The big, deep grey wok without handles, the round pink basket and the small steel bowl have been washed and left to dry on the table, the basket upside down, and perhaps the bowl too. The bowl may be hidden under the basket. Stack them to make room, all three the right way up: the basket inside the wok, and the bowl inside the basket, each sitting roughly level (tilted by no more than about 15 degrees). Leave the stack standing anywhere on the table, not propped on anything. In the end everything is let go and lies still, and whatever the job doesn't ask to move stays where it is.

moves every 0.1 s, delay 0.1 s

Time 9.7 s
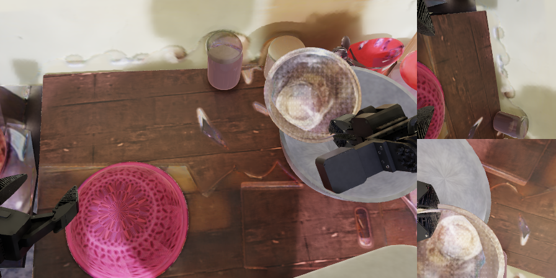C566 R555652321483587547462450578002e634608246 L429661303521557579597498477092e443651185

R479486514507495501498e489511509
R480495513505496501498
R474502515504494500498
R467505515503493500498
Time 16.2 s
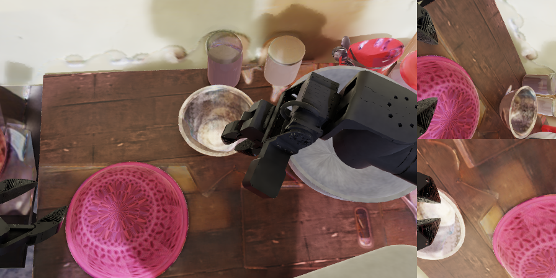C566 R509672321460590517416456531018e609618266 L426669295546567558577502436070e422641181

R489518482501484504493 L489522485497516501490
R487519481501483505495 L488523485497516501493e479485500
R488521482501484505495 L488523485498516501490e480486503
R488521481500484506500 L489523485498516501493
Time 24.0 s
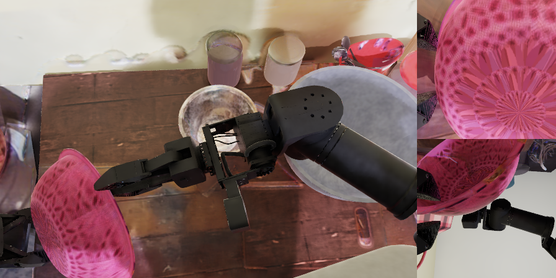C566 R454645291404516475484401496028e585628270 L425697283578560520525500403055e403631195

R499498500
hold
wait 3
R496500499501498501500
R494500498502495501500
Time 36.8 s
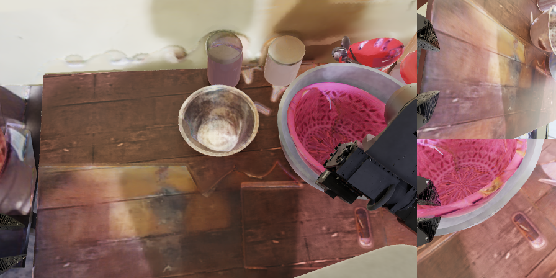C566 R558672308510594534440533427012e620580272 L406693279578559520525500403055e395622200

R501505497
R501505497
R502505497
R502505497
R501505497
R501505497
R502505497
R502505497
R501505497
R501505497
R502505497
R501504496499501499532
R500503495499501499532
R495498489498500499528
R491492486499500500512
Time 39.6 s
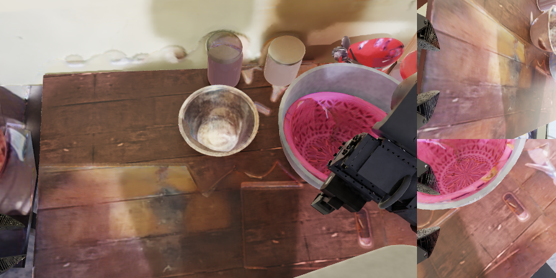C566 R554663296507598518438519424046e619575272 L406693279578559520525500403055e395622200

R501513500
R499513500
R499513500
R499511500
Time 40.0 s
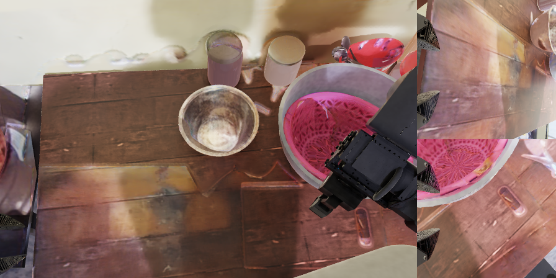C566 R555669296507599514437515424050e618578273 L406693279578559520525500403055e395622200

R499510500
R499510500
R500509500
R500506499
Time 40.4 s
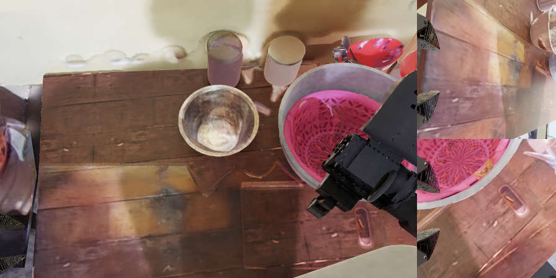C566 R555672297507599514437515424050e618580273 L406693279578559520525500403055e395622200

R500506500
R501507500
R501508501
R502507501
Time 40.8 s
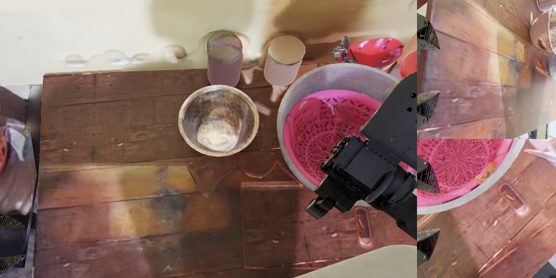C566 R555674297506599514437515424050e618581273 L406693279578559520525500403055e395622200

R502505500
R499503497
R499502497
R499502497
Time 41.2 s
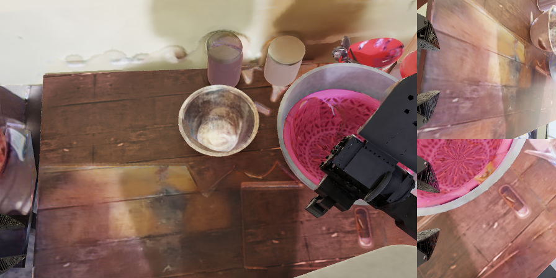C566 R555675298507599514437515424051e618582273 L406693279578559520525500403055e395622200

R499502497
R499502497
R500501497
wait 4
R500490500
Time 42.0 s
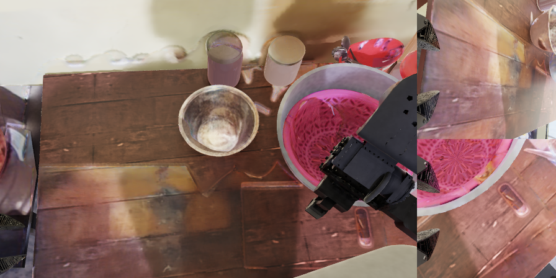C566 R555675297507599514437515424051e618582273 L406693279578559520525500403055e395622200

R500480500
R500466503
R501459504
R502457508
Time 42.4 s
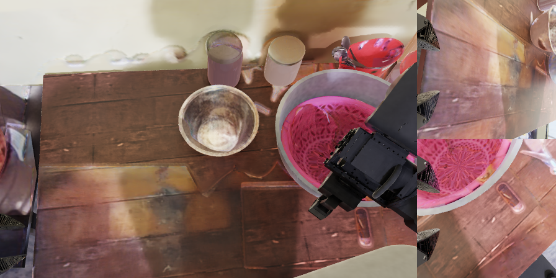C566 R555666295506599511437513423051e618577273 L406693279578559520525500403055e395622200

R502460507
R502476507
R502491507
R502498504
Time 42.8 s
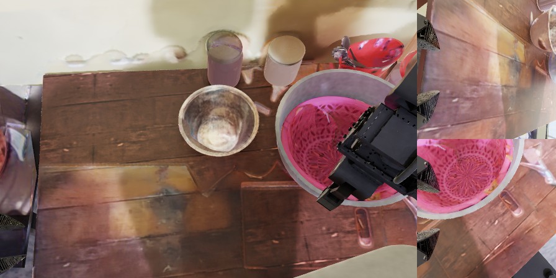C566 R555655296506599512437513423051e618569272 L406693279578559520525500403055e395622200

R502498504
R501498504
R501498503
R500499502
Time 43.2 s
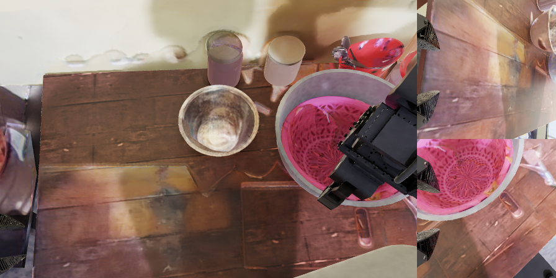C566 R555654296506599513437514424051e619569272 L406693279578559520525500403055e395622200

hold
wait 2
R505501499500494500491
R511503496500489500491
R514505492499486500484
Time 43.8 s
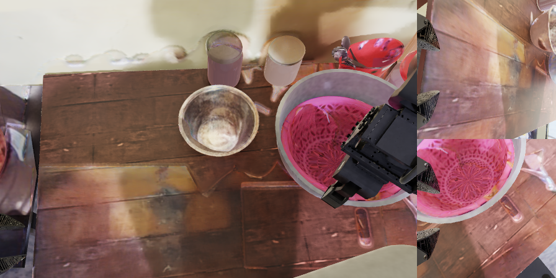C566 R558655297506599514443515419044e620571271 L406693279578559520525500403055e395622200

R515507489499484499489
R514509489499483499484
R512509489498484500489
R507506492499491501493
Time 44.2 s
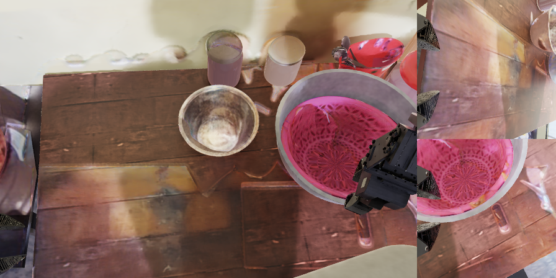C566 R564657294505599515462515409029e623574269 L406693279578559520525500403055e395622200

R504507494499492500493e506497495
R505508494499490499494e505488494
R506505496500490499500
R505504496500493500500
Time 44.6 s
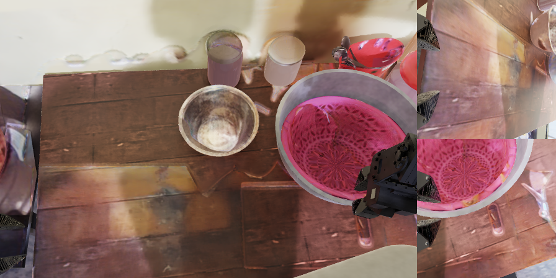C566 R566661291503599514476514404020e625575267 L406693279578559520525500403055e395622200

R503504497500494500500
R501505497500494500500
R501505497500495499500
R501505497500495499500
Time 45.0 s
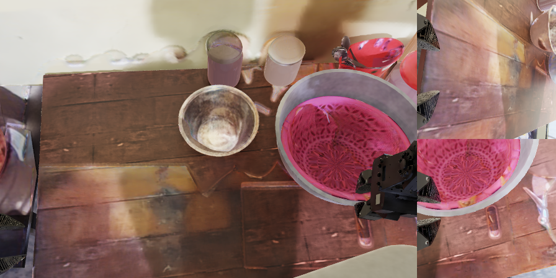C566 R567662291502599514482515403020e627575265 L406693279578559520525500403055e395622200

R502506496499494500500
R502505495499495500500e503492496
R501502496e501491498
R502500499
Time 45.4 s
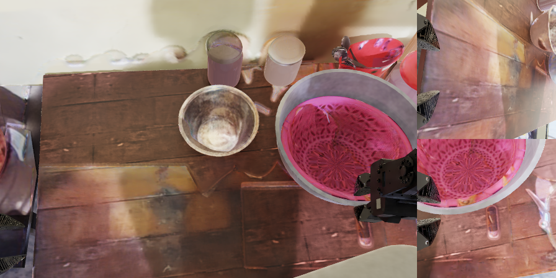C566 R568664291501599514489514402020e628574264 L406693279578559520525500403055e395622200

hold
R500501498
R500501498
hold
hold
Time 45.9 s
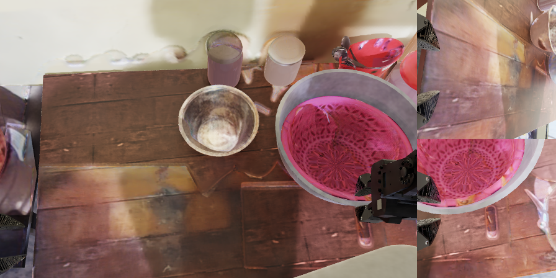C566 R568664290501599514489514402020e628574264 L406693279578559520525500403055e395622200

hold
R500505500
R500509500
R500511499
R500511500e498492501
R500511500e497488502
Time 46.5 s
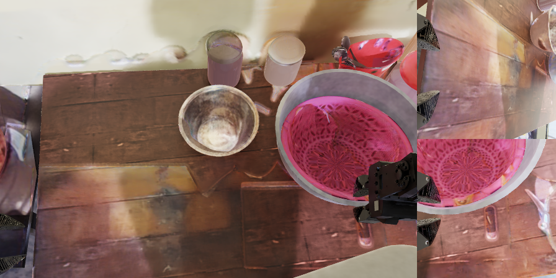C566 R567667291501599514489514402020e628574264 L406693279578559520525500403055e395622200

R503508502
R502505502
R501505503
R501506503e497490502
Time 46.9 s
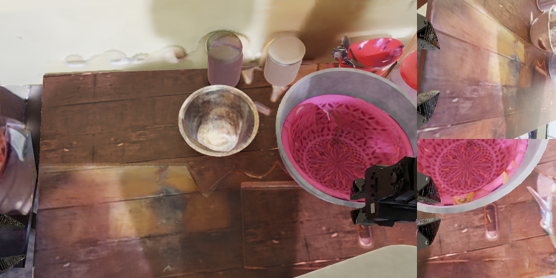C566 R567670291501599514490514402019e627571264 L406693279578559520525500403055e395622200

R501508502e496488502
R504504501
R502504501
R501505502
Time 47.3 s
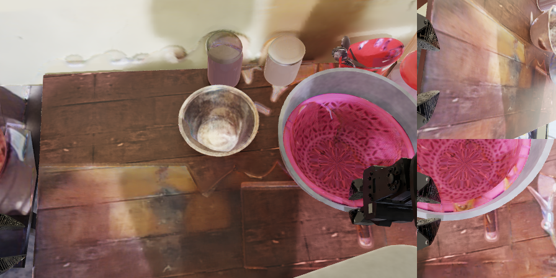C566 R568672291501599514490514402019e626569265 L406693279578559520525500403055e395622200

R501505501e496493502
R501504500e497492502
R503501502
R501500503
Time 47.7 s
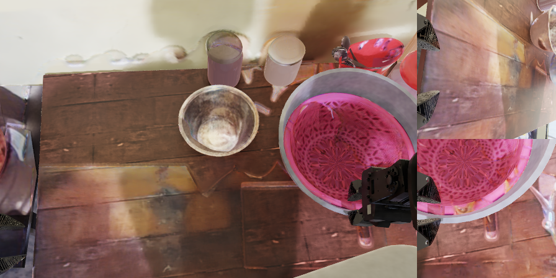C566 R568673291501599513490513401020e625567265 L406693279578559520525500403055e395622200

R500500503
R500500502
R501500502
hold
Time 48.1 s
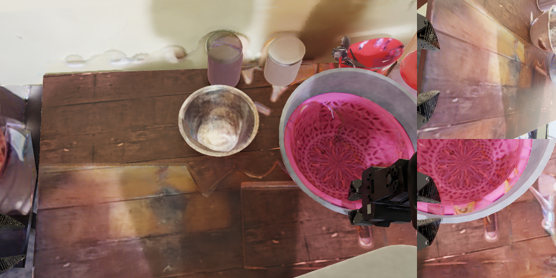C566 R568673291501599514489514401020e625567265 L406693279578559520525500403055e395622200

hold
hold
hold
R500497500
R500494500
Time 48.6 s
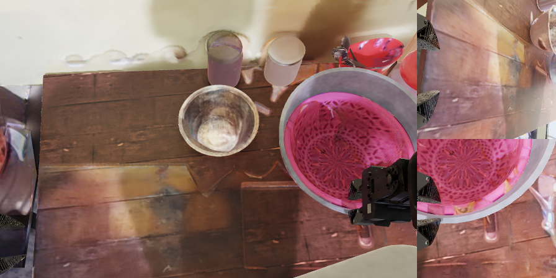C566 R568673291501599514489514402020e625567265 L406693279578559520525500403055e395622200

R500492498
R499491496
R499489495e498485498
R499488495e497483497
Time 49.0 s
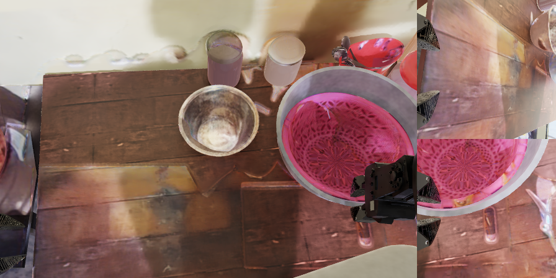C566 R568670292501599515489515402020e626565264 L406693279578559520525500403055e395622200

R500487495
R498485496
R498481496500500500506
R498477497500500500506
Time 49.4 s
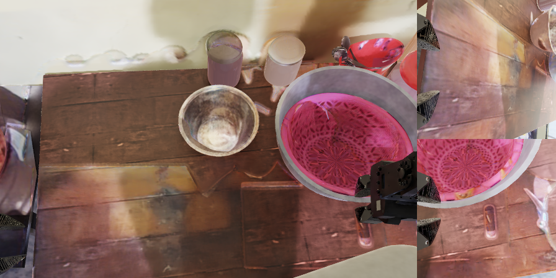C566 R568665290502599514489514402020e625559263 L406693279578559520525500403055e395622200

R498485499500500500505e499486494
R498494499e499491497
R500499497
R500500498
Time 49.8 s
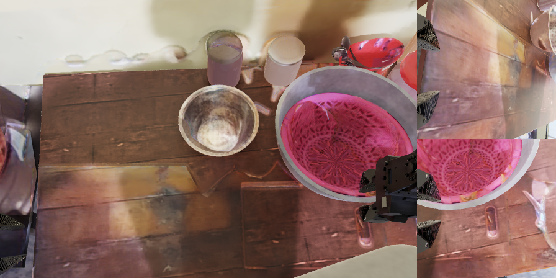C566 R568660290502599514488514402025e625556261 L406693279578559520525500403055e395622200

R500500498
R499500497
R499500498
hold
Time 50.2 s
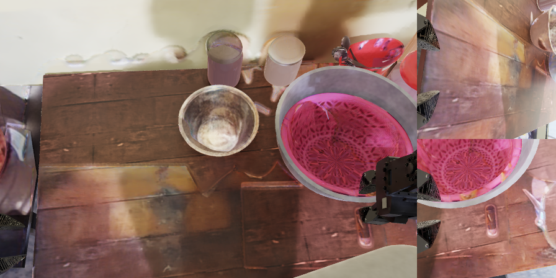C566 R568660289502599514488514402026e625556261 L406693279578559520525500403055e395621200

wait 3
L509489505498500501500
L517479510496500502500
L526469514495501503500
L531467516495501504500
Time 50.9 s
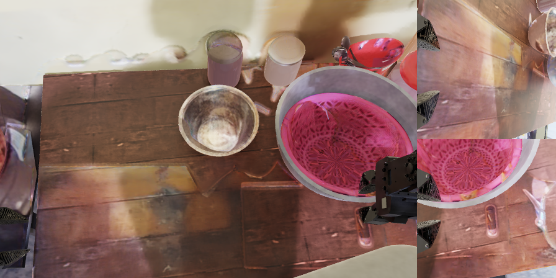C566 R568660290502599514488514402026e625556262 L410688282577561519526496404055e392616198

L538466518495502504495
L541466520495501504495
L538472518496500503495
L533478516497500502500
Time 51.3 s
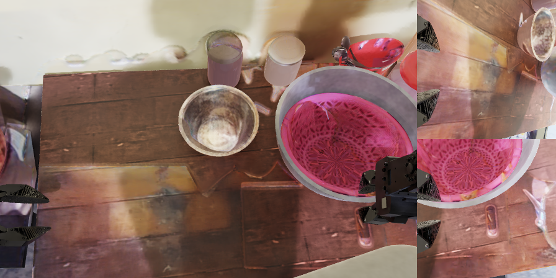C566 R568660290502599514488514402026e625556262 L425675289573567514528490404051e388607198

L529482515497500502500
L519487511
L520488510499501501500
L526487513498499501500e496491517
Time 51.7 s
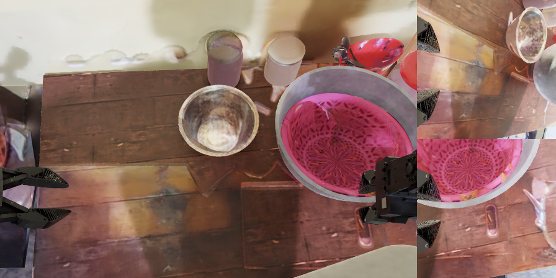C566 R568660290502599514488514402026e625556262 L436669295572569512529486405050e386601204

L531484516498500502500e496485523
L521489511
L519490510499500502500
L526489514498498502500
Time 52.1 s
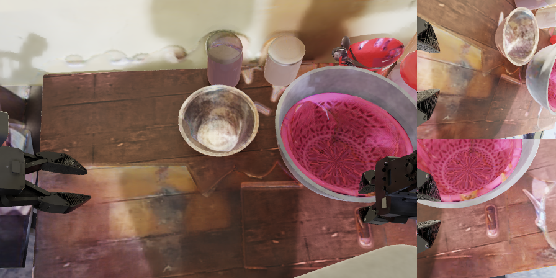C566 R567660290502599514488514402026e625556262 L446664300570570512531484406050e385598212

L531486516498499502500
L523489512
L525489513501499500495
L527490515499498501495
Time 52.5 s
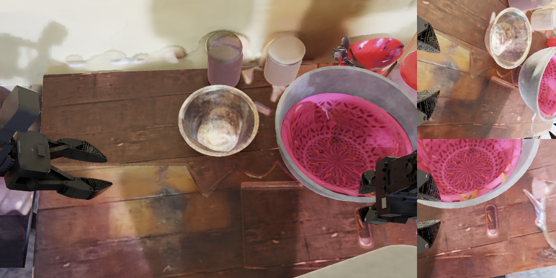C566 R567660290502599514488514402026e625556262 L454660305568572511534482408049e387602219

L535486517499499500500
L524489513
L524490513501499500500
L527492516500497502500
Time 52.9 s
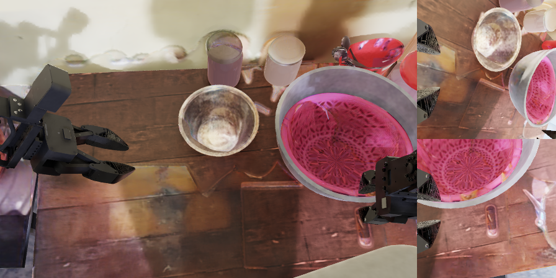C566 R567660290502599514488514402026e625556262 L464657310567573512537481409045e392610228

L535490517500498501500
L524491512
L523493512500498500500
L526494517500496501500
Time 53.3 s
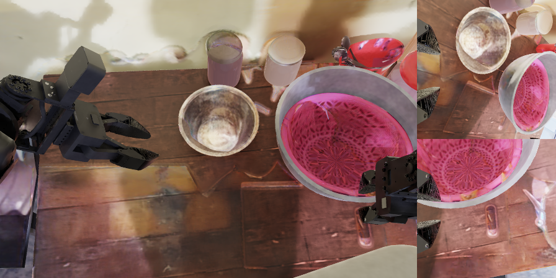C566 R567660290502599514488514402026e625556262 L475655315566574513540481411045e398615238

L535492518500497500500
L523494513
L523495512500498500495
L526496517500495501495
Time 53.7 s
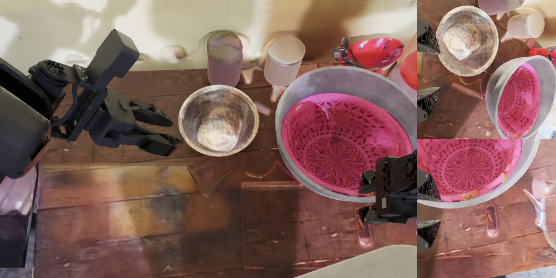C566 R567660290502599514488514402026e625556262 L486653322564575517545480413044e408619249

L535494517501496500500
L524495512e518500518
L523497512500497500500e514495517
L525498517500495501500
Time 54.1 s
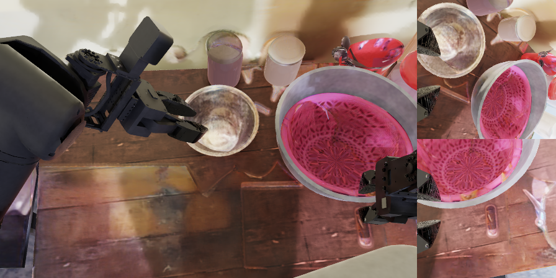C566 R567660290502599514488514402026e625556262 L497652327562575521550481416041e418621257

L533497517500496500500
L521498512500497500500
L521500512501496501500
L526502516501494501500
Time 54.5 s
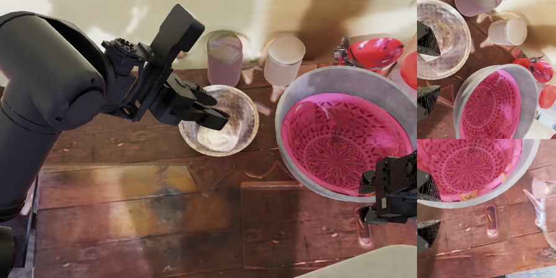C566 R567660290502599514488514402026e625556262 L507652333560576526556483419041e426619264

L534501516501494500500
L522501511501496500500
L523502510501496499500
L526504516502493500500e524504507
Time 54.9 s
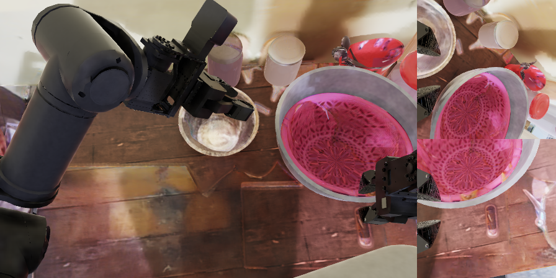C566 R567660290502599514488514402026e625556262 L517652338558575530561484422041e434620268

L534506514501493499500e528504507
L520505509500496500500
L520506508501495500500
L521508512503493500500
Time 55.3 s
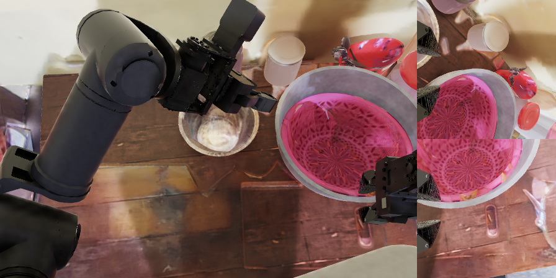C566 R567660290502599514488514402026e625556262 L527654343555575537568486428041e443622269

L525509508502494499500e511502501
L518508507501495500500e504497503
L506507505501497502500
L506504504501497501500
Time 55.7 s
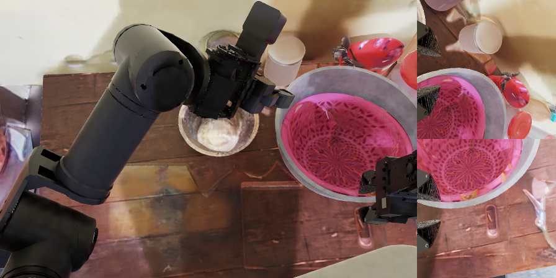C566 R567660290502599514488514402026e625556262 L535657347552573544574488434041e448623270

L509504504501497500500e499497502
L509506503501497499500e495496502
L503507504501497501500
L502505503
